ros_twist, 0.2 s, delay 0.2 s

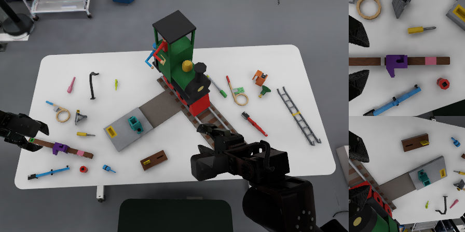R 362 -80 201, 46 42 -78, 84 8 54, 42. L 400 478 64, -2 -14 -99, -96 26 -2, 43. Camera 161 -12 856, 39 1 -92, 0 -100 -1

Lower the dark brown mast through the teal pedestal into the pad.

right_twist: {linear: {x: 0.000, y: 0.000, z: 0.000}, angular: {x: 0.00, y: 0.00, z: 0.00}}
right_gripper: {position: 0.043}
left_twist: {linear: {x: -0.004, y: 0.008, z: -0.027}, angular: {x: 0.00, y: -0.02, z: 0.06}}
left_gripper: {position: 0.043}
